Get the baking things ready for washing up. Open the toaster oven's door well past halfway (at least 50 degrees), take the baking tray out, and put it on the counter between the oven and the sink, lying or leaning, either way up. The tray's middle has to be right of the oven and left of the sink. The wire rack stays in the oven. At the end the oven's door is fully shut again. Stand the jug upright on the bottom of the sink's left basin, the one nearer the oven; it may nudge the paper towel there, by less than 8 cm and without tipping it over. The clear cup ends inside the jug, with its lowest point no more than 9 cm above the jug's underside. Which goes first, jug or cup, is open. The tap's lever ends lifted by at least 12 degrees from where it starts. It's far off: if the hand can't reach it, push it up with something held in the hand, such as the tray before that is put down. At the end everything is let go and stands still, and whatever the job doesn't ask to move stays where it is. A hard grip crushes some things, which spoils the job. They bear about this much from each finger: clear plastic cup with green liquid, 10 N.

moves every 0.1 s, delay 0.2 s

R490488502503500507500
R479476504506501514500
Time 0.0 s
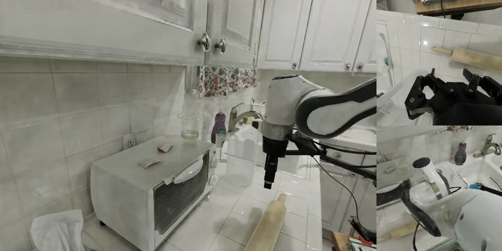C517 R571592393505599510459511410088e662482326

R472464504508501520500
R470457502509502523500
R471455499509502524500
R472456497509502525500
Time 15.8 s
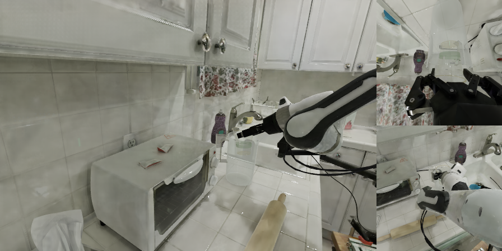C517 R559566440445553564424500435088e659483336

R518497485
R514498489
R512499491
R511500493
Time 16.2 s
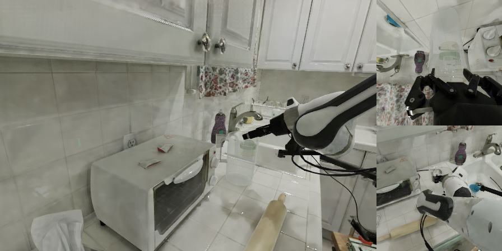C517 R563565435444552564425499434088e664483332

R511500493
R511500493
R512500493
R511500494
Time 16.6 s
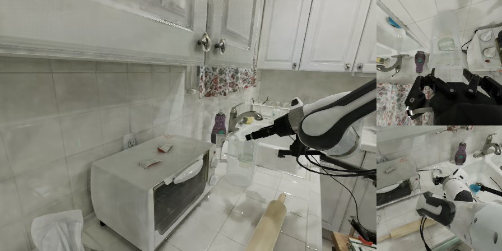C517 R565565432444552564425499434088e667483330

R509500496
R507500498
R505501500
R504501501
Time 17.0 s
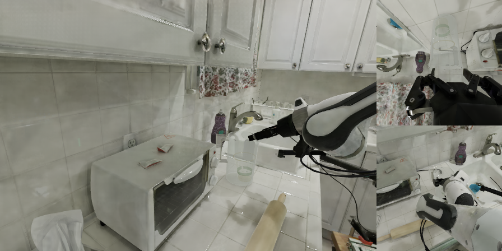C517 R566564430444552564425499434088e669483328

R504501502
R503501501
R501501501
hold
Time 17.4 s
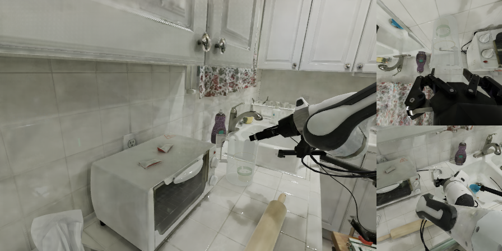C517 R567564430444552565424500435088e669483327

hold
hold
hold
hold
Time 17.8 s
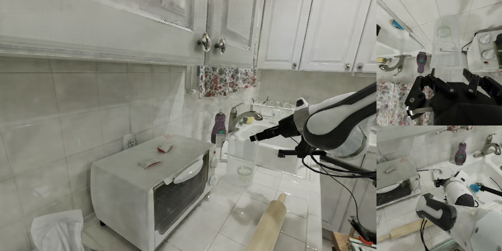C517 R568565430445553565424501435088e669483327

hold
hold
hold
hold
hold
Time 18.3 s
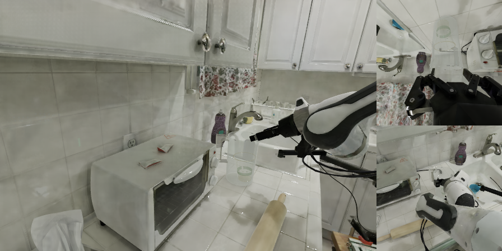C517 R568565430445553564424500435088e669483327

hold
hold
R505498507494501495489
R510496513488501491489
R514490519484501487480e457504435
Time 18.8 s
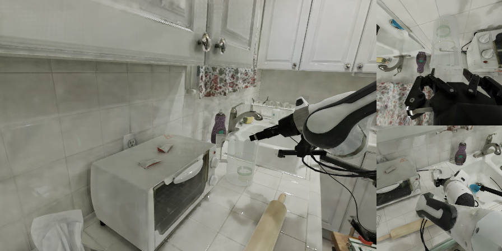C517 R568565430445553564424500435087e669483325

R517485524482501485489e452506441
R521486525480502483478e453506457
R525488526478504481488e456504477
R524492527478506481479
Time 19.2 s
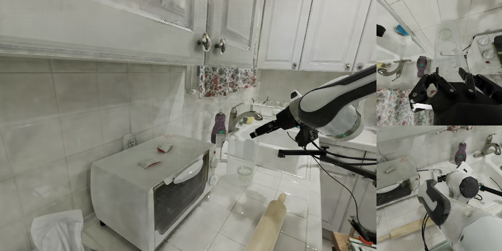C517 R569563434449566556425499433066e662484314

R519496526480507482487
R506508526480507484483
R494519527480506485490
R487530527484506488488
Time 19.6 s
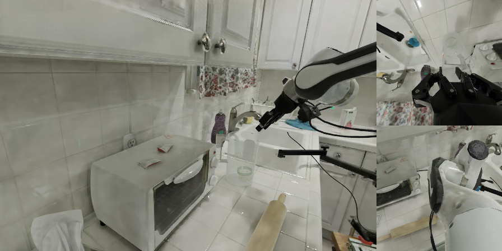C517 R577559440465584541425501434046e651484310

R485536528488505492494
R486538525493505496491
R488538521495505498500
R492526515498505499500
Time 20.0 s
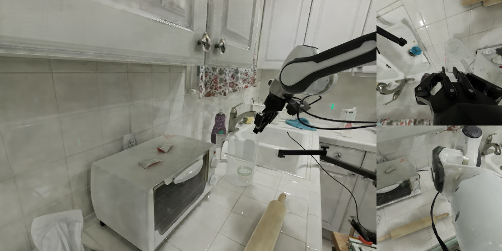C517 R575565445477593528424501435032e646483322

R493515512500505500500
R495507510502504500472
R496503509503504500472
R497503508503504500474
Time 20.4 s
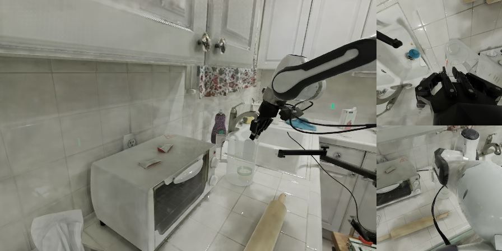C517 R573572447478595524424499435027e645483331

R498504508502505500484
R498505506501504500493
R499505505501503500495
R499505505501502500495
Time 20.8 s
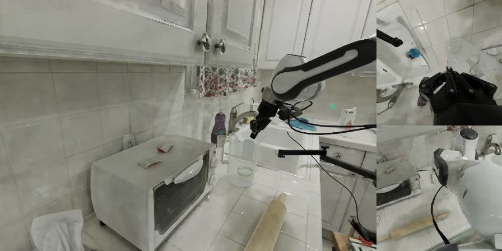C517 R573572448479594526423500436005e645483331

R499505504500501500495
R500505502
R500505500
R500505500
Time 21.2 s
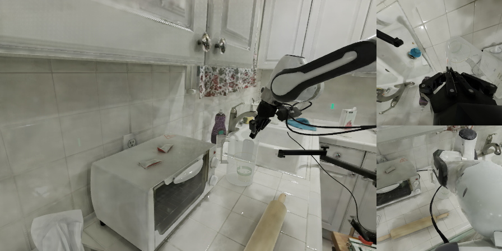C517 R572572449479594527421501438005e645483332

R500505499
R500493499498500502495
R500481499497500503495
R500469498496500505495
R500458497494499506495
R500462495495498505495
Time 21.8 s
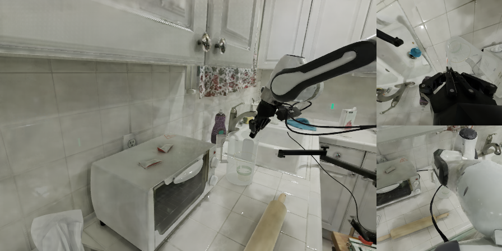C517 R572571450479594527421500439005e645483332

R499469493496497504495
R499479490497497502495
R500485488497497501495
R500487488497496501495
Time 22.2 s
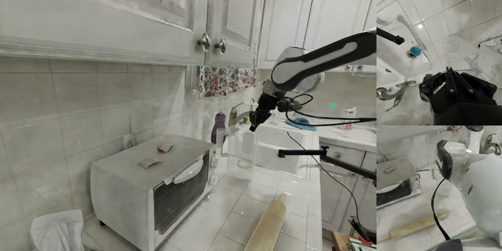C517 R572564452476594526420496441004e645483332

R500486488498497501495
R500487490498497501495
R501490492
R501494494
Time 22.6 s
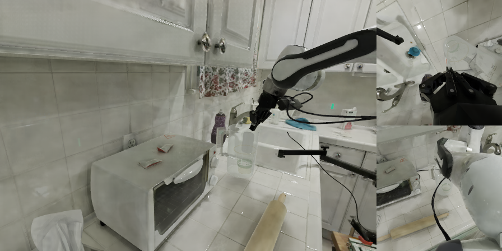C517 R572563451475594524421494439004e645483332

R501499497
R500502499
R499504500
R499504500
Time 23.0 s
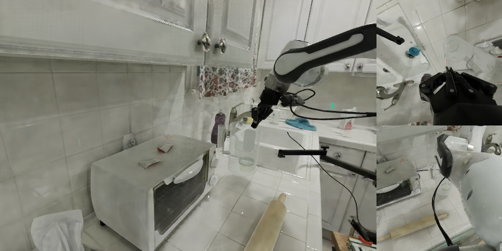C517 R572560449474594523422493438004e646483330

R499504500
R500504501
R500503501
R500502502
hold
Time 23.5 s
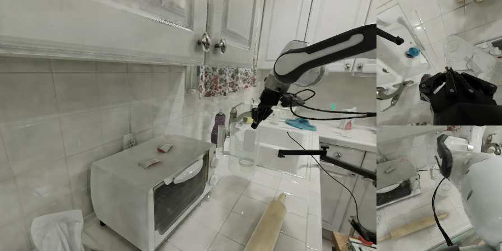C517 R572561449474594522422493438004e646483330

hold
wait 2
R507499514
R515499527501502501495
R522499539
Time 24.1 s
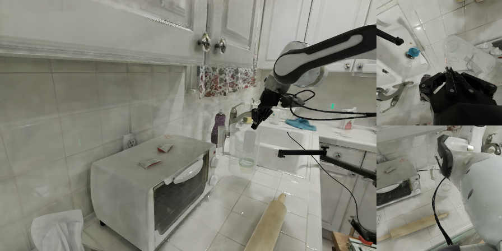C517 R573561449474594522422493438004e646483331

R518499536
R519498539501501500495
R519498542501502499495
R522497546
